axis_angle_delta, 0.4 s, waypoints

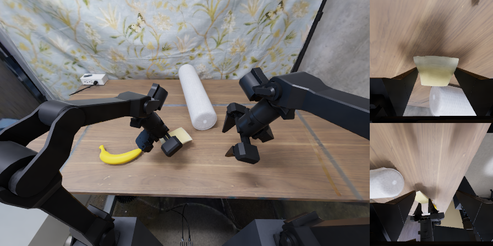R 252 -100 141, 11 41 -91, -99 3 -10, 85. L 316 94 63, 20 -30 -93, 81 58 -1, 71. Camera -50 21 542, 69 2 -72, 2 -100 -2

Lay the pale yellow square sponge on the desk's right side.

right position: 0.1 4.4 -1.0; rotation: -0.11 0.03 0.99 1.5; gripper: 8.6
left position: -4.4 -4.6 3.5; rotation: 0.03 -0.10 -0.99 26.8; gripper: 6.7
